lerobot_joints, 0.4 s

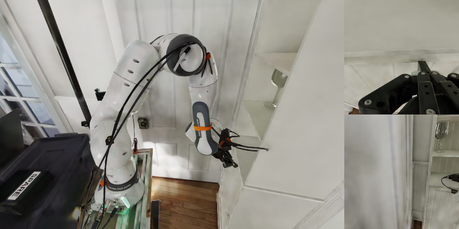R joints 24 33 -4 -132 -129 141 -14, 548 109 -295, 73 -27 -63, -33 -94 1, 0. Camera 187 -360 355, 5 85 -53, 100 -8 -4
{"j1.pos": 24.1, "j2.pos": 32.6, "j3.pos": -4.3, "j4.pos": -131.6, "j5.pos": -129.1, "j6.pos": 141.1, "j7.pos": -14.0, "grip.pos": 0}

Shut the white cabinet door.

{"j1.pos": 22.6, "j2.pos": 33.4, "j3.pos": -4.5, "j4.pos": -129.6, "j5.pos": -132.1, "j6.pos": 143.6, "j7.pos": -13.4, "grip.pos": 0}
